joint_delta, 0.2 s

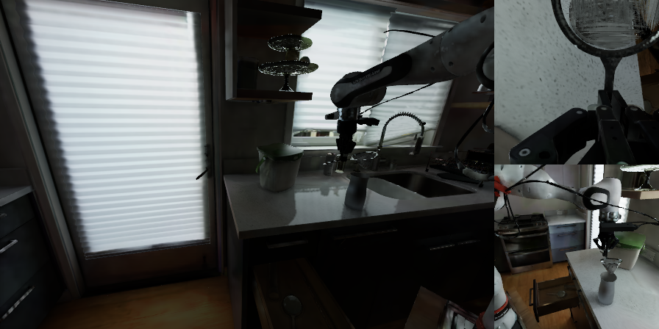R joints 3 3 -31 -101 -2 104 -80, 505 -278 237, -5 -5 -100, -78 62 1, 9. Camera 137 550 437, 76 -58 -29, -60 -80 2

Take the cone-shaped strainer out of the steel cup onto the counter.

R502497501495498504506491
